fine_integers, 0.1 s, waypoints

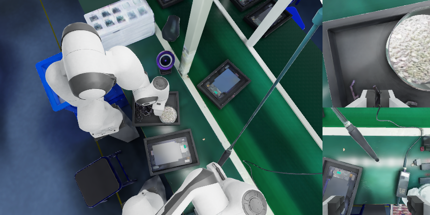R 334 -283 308, 2 -1 -100, 1 -100 1, 78. L 320 220 65, 0 1 -100, -60 -80 -1, 6. Camera 174 -65 1072, 13 24 -96, 89 -46 0
33421,-28347,30829,31277,192,316,7800,31991,22048,6458,-29774,9824,-48,595

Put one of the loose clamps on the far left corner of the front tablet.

33419,-28347,30826,31277,192,314,7800,31139,21949,7330,-29910,9804,30,452
